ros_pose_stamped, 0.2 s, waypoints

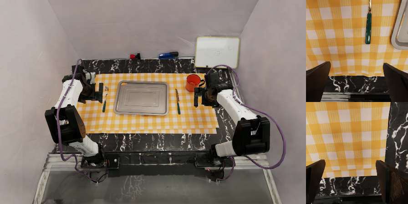R 284 -279 113, 40 -5 -91, -7 -100 2, 91. L 316 364 129, 33 0 -95, 1 -100 1, 90. Camera -187 8 952, 51 1 -86, -1 -100 -2
right_pose: {position: {x: 0.2839, y: -0.2788, z: 0.1127}, orientation: {x: 0.978, y: -0.033, z: 0.205, w: 0.019}}
right_gripper: {position: 0.0905}
left_pose: {position: {x: 0.3156, y: 0.3636, z: 0.1290}, orientation: {x: 0.986, y: 0.004, z: 0.165, w: 0.003}}
left_gripper: {position: 0.0903}

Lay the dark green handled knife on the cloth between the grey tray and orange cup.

right_pose: {position: {x: 0.2817, y: -0.2744, z: 0.1187}, orientation: {x: 0.978, y: -0.013, z: 0.210, w: 0.002}}
right_gripper: {position: 0.0908}
left_pose: {position: {x: 0.3158, y: 0.3634, z: 0.1290}, orientation: {x: 0.986, y: 0.004, z: 0.165, w: 0.003}}
left_gripper: {position: 0.0908}
